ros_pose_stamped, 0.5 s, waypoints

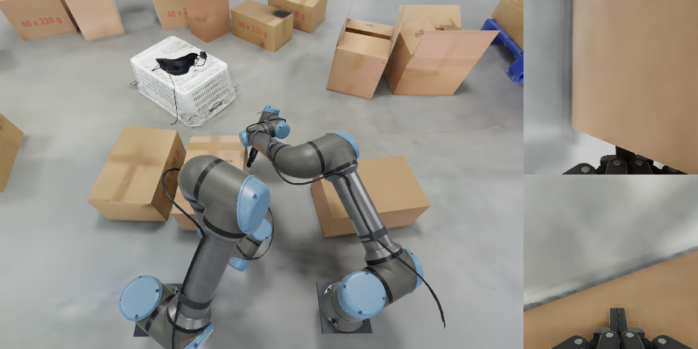R 690 29 80, -46 36 -81, -86 6 51, 0. L 367 47 89, 49 27 -83, 87 -6 49, 0. Camera -153 -23 1222, 56 -1 -83, -1 -100 0
right_pose: {position: {x: 0.6896, y: 0.0293, z: 0.0795}, orientation: {x: 0.619, y: -0.724, z: -0.299, w: 0.059}}
right_gripper: {position: 0.0000}
left_pose: {position: {x: 0.3673, y: 0.0472, z: 0.0891}, orientation: {x: 0.673, y: 0.680, z: 0.278, w: 0.084}}
left_gripper: {position: 0.0005}

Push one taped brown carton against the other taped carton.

right_pose: {position: {x: 0.6913, y: 0.0438, z: 0.0839}, orientation: {x: 0.616, y: -0.726, z: -0.301, w: 0.053}}
left_pose: {position: {x: 0.3704, y: 0.0590, z: 0.0968}, orientation: {x: 0.671, y: 0.680, z: 0.282, w: 0.085}}
left_gripper: {position: 0.0000}
